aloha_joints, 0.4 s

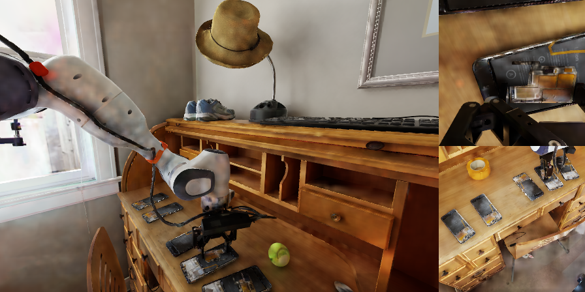R joints -34 51 8 -86 -8 137 -78, 624 -318 184, 0 0 -100, -82 58 0, 73. Camera 232 -642 638, 78 60 -19, 61 -79 0
[-0.592, 0.897, 0.145, -1.509, -0.143, 2.384, -1.357, 0.86]

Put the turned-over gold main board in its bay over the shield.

[-0.592, 0.897, 0.145, -1.508, -0.143, 2.384, -1.357, 0.34]
